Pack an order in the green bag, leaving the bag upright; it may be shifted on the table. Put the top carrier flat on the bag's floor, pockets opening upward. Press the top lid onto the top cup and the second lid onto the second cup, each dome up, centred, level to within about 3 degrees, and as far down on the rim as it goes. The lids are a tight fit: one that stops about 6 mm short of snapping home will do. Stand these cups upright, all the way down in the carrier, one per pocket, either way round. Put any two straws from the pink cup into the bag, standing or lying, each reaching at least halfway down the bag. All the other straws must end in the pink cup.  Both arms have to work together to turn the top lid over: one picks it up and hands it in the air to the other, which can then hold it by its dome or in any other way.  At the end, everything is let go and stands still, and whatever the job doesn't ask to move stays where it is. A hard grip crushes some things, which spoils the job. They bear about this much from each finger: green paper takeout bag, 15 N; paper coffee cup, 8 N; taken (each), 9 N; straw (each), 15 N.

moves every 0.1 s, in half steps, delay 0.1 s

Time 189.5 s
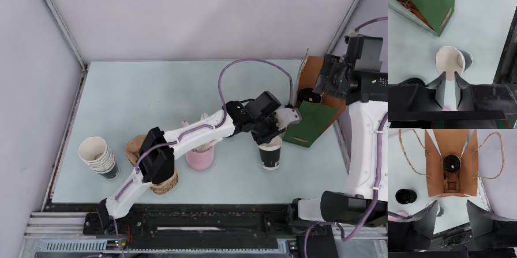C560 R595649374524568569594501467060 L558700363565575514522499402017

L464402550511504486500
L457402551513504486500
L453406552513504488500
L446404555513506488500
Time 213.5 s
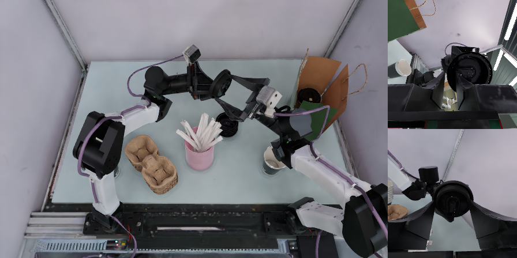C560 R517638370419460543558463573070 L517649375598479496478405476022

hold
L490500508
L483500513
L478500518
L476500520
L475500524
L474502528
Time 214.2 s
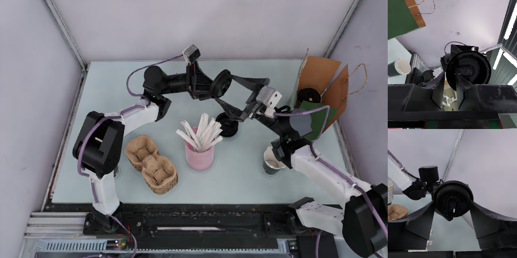C560 R517638370419460543558463573070 L516649375598479494478405476022

L474504528
L474502528
L479502524
L484502521
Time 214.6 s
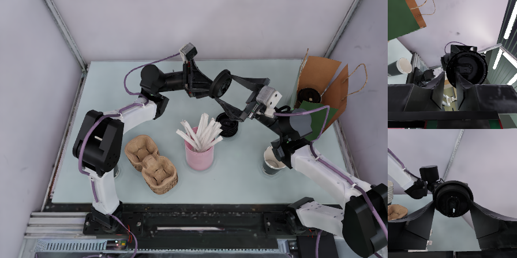C560 R517638370419460543558463573070 L513649377598479494478405476022

L488504518
L489504516
L489504516
L491504516
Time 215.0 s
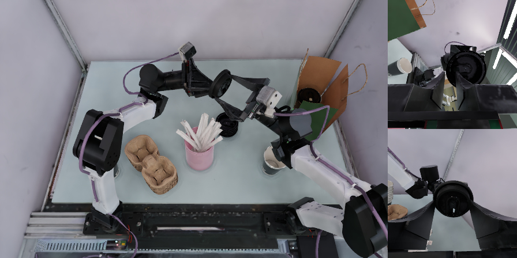C560 R517638370419460543558463573070 L512649377598479494478405476022

L494502511
L499500504
hold
hold
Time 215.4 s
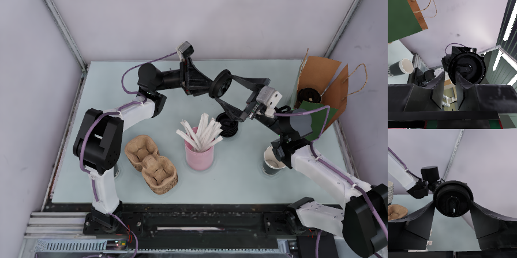C560 R517638369419460543557463573070 L511650379598479495479405477022

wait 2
R508520510484506497500
R518538520471512492500
R529558526457518490500
R538572534447524488500
R546586536441528488500
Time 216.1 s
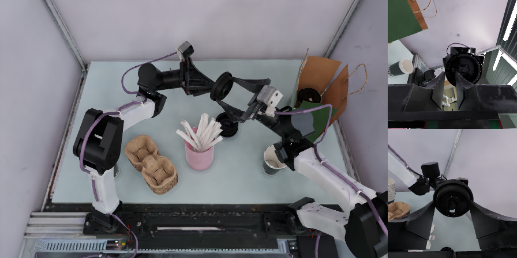C560 R518640369419466548558467574070 L511650379598479495479405477022

R548594534437528488500
R553596523435530487500
R555598513435530487500
R557596501438530486500
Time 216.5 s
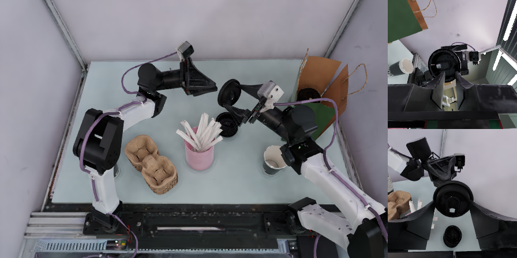C560 R525652372424485563565481574070 L511650379598479495479405477022

R560592496440530486500
R561590490440530486500
R562590486440532486500
R561588481442532486500
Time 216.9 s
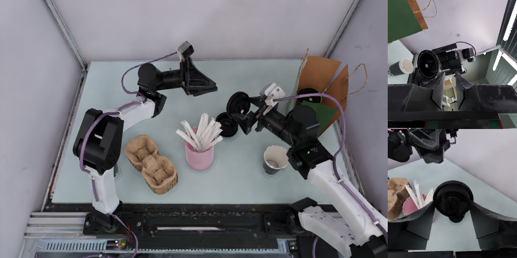C560 R532663370432508573572493569070 L511650379598479495479405477022

R562588477442532484500
R562584474442532484500
R563580470444532483500
R562576465444532483500
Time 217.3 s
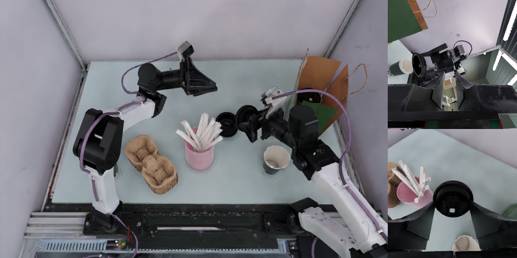C560 R540675366443532576580503559070 L511650379598479495479405477022

R562576463446532483500
R563572459447532481500
R563570459447532481500
R562564453445532477500
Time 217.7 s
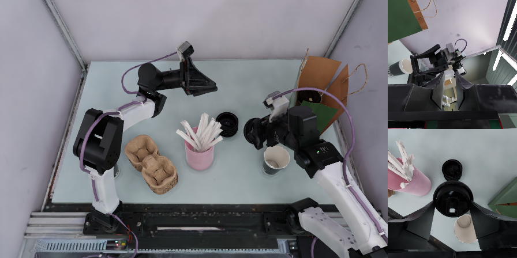C560 R548685361456554572588508548070 L511650379598479495479405477022

R563558447447532477500
R563548441450530476500
R559542440454526477500
R554532445461524480500
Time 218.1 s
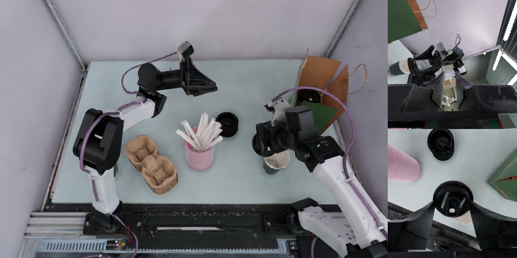C560 R556692354471573562593507535070 L511650379598479495479405477022

R538522463472518486500
R533518468476516487500
R528510473480514490500
R527506475482514490500
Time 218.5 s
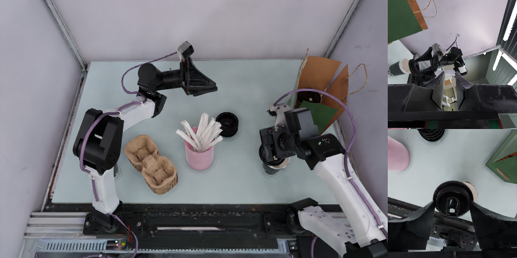C560 R560696348480582553596505529070 L511650379598479495479405477022

R525506476484514491500
R525506478484514491500
R522506480484512491500
R522504482485512491500
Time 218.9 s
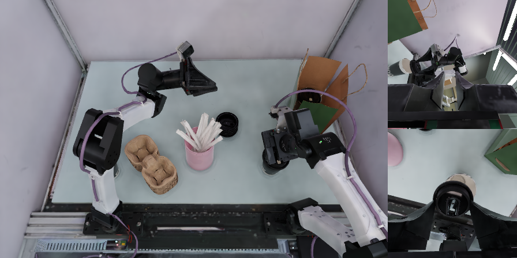C560 R563696345484586549596503526070 L511650379598479495479405477022

R520504483485512491500
R517502487489512494500
R514500491491510494500
R511500494495508497500
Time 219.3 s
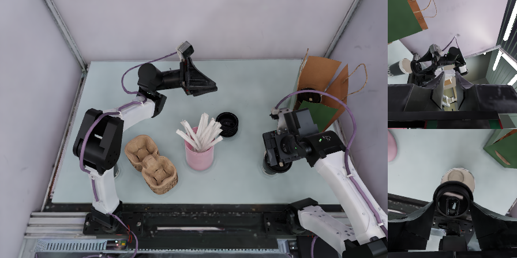C560 R564697343487588545597501524070 L511650379598479495479405477022

R509498498495508497500
R508498500496508497500
R509498498496508497500
R506498499496506497500
